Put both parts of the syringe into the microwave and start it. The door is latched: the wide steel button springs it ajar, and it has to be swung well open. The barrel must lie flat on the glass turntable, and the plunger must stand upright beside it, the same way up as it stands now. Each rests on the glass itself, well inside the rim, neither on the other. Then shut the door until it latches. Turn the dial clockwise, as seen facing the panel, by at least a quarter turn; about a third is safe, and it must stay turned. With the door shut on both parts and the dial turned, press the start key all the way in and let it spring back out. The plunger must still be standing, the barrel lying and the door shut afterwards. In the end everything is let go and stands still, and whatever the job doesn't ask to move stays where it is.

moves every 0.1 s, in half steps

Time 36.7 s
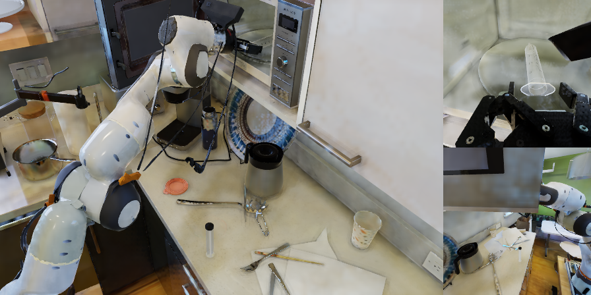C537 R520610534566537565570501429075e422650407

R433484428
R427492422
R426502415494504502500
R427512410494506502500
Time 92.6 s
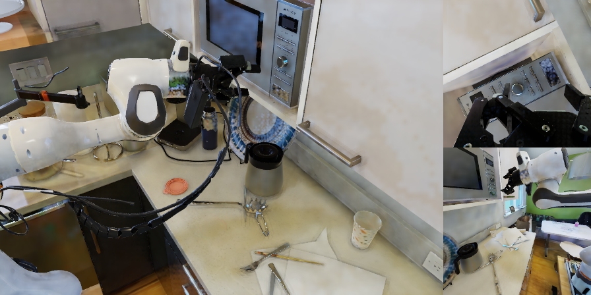C537 R519604460596515524476589539088e368632384

R501498502
R501498502
R501498502
R501498502
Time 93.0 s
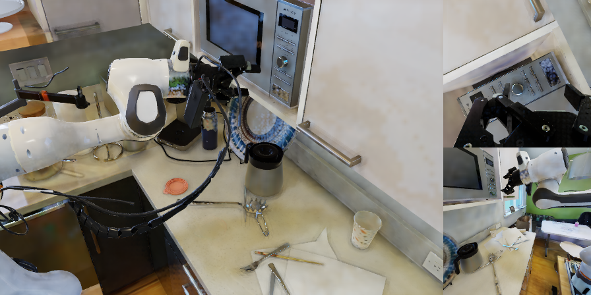C537 R519604460596515524476589539088e368632384

R501498502
R501498502
R501498502
R501498502
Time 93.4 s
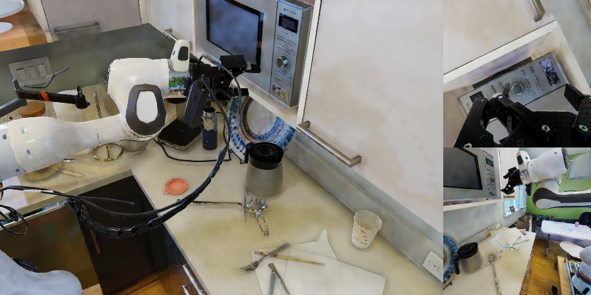C537 R519603460596515524476589539088e368632384

done
